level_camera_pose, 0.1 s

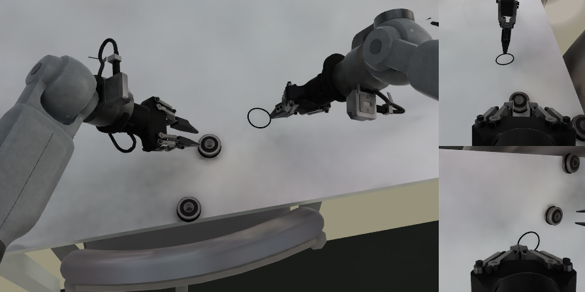R 98 1039 481, -52 85 6, -85 -51 -10, 1. L -45 1022 429, 67 74 7, 11 0 -99, 25. Camera 1083, 0 93 38, 100 0 0
R525760370448585506415449490001 L489755357567574507511500401025

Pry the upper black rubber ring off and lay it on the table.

R527762371450586507414450490000
